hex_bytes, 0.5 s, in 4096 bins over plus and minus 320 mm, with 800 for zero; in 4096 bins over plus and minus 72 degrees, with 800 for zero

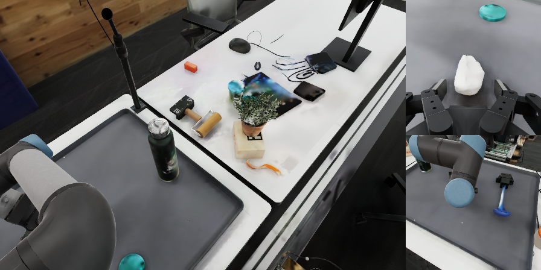R -400 786 229, 69 70 -16, -23 0 -97, 68. Camera 812, 0 81 59, 100 0 0

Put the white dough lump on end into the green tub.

8008038048038047FCFFE
